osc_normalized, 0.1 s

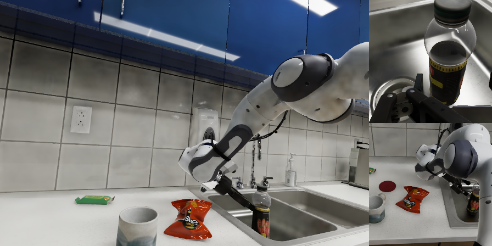R 624 -143 25, -31 -80 -52, -93 36 1, 87. Camera 31 434 291, 92 -40 6, -40 -91 9

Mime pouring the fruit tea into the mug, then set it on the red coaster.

[-0.015, -0.042, -0.029, -0.011, 0.003, -0.005, -1.00]
